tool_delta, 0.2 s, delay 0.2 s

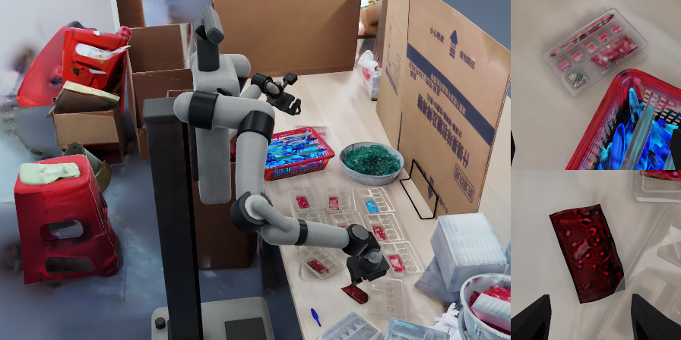R 302 1204 1206, -7 97 24, 94 -2 34, 47. L 132 1095 2028, 46 71 54, 76 1 -65, 89. Base. Camera 1283, 0 56 83, 100 0 0

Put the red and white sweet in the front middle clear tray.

R499503511506494472501 L500500500500500500500 B500500500
